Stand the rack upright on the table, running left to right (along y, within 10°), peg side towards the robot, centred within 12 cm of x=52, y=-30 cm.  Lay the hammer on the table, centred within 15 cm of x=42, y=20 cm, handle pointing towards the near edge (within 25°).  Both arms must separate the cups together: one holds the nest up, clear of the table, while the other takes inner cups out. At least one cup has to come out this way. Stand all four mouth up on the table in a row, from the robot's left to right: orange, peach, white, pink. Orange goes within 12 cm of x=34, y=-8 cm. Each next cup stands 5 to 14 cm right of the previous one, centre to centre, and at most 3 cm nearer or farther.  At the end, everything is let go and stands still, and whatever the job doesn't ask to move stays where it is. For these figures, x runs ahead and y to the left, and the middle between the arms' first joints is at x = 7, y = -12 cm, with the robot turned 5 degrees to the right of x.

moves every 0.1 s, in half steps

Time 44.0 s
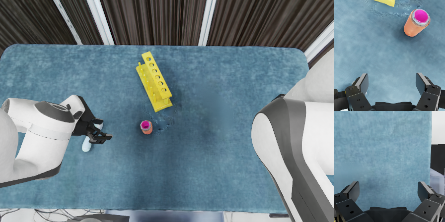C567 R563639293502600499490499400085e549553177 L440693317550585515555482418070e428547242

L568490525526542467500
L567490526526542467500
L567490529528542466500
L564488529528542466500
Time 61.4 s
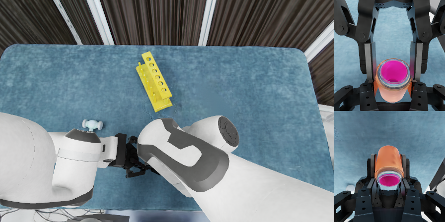C567 R480680289443582501499500400037e548545219 L484691288582557500500500400041e433547242

R500500500500500500464
R500502500500500500463
R500500500500500500463
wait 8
R501492499
R504486496
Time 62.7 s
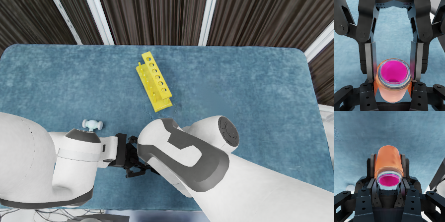C567 R480679289443582501499500400037e549545218 L484691289582557500500500400041e433547242

R503462497
R503440497
R501422499
R503412500
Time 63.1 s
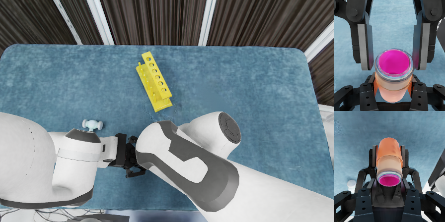C567 R479673289443582501499500400037e552545213 L484691288582557500500500400041e433547242

R504420499
R508436497
R511454497
R513468498
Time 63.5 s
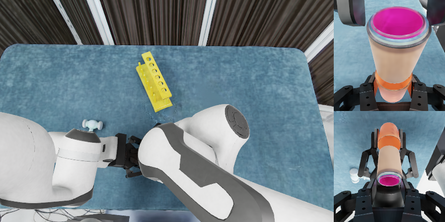C567 R478662288441580501499501400037e559545205 L484691288582557500500500400041e433547242

R520478500
R524482501498500493490
R547490501498502493490
R568498499
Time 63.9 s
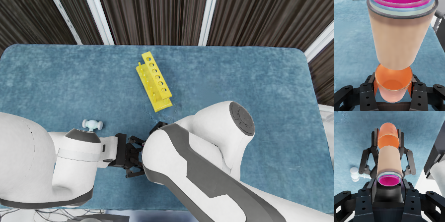C567 R481660288441581500500500400037e561546201 L484691288582557500500500400041e433547242

R590504496
R606508494
R607524493
R602538493
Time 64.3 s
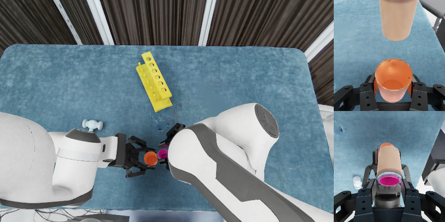C567 R493662287442581501498500400037e564547196 L484691288582557500500500400041e433547242

R572534495
R547552498e482492524
R528568502e468486558
R520582508
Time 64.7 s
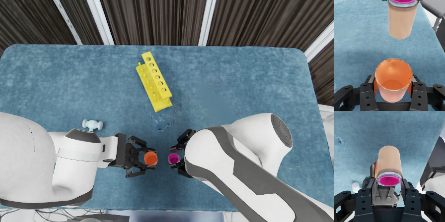C567 R500669285440580502499501400037e563547198 L484691288582557500500500400041e433547242

R517604514
R513612515498500493490
R509604517497498492490
R506594520496498490490
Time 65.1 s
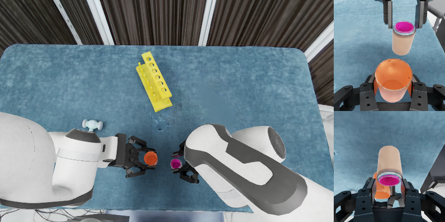C567 R501680283440580501499501400037e559545207 L484691288582557500500500400041e433547242

R503578528497500492490
R500566531498500493490
R500550531498500493490
R502544530498500493490
